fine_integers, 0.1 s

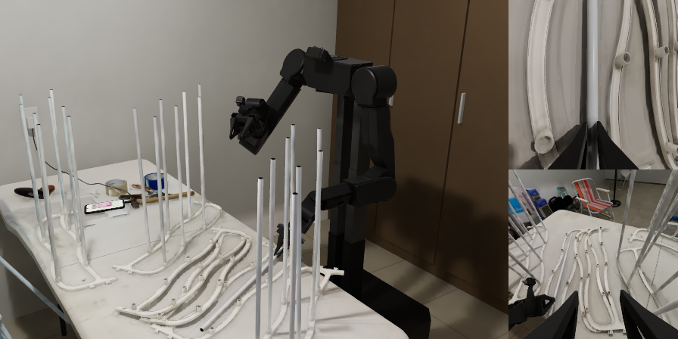R 418 -38 387, 77 45 -46, 49 -87 -4, 42. L 407 198 26, 59 -12 -80, 43 -79 43, 10. Camera 1376 1486 921, -53 -78 -34, -83 56 0
41767,-3848,38671,-23814,-5941,-14342,4194,40716,19779,2643,25966,8122,8050,991

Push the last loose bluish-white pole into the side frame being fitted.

41754,-3841,38648,-23814,-5946,-14321,4218,38577,19097,3757,25973,7888,8449,0
